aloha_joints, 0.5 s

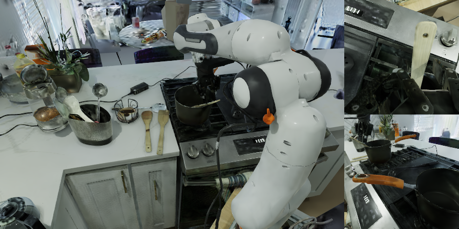R joints -21 3 -14 -101 -4 82 -15, 376 -285 200, -37 14 -92, 36 93 0, 40. Camera 8 440 758, 49 -61 -63, -78 -62 0
[-0.362, 0.052, -0.247, -1.757, -0.070, 1.425, -0.259, 0.47]

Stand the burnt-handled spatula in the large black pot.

[-0.360, 0.072, -0.244, -1.683, -0.063, 1.376, -0.256, 0.50]
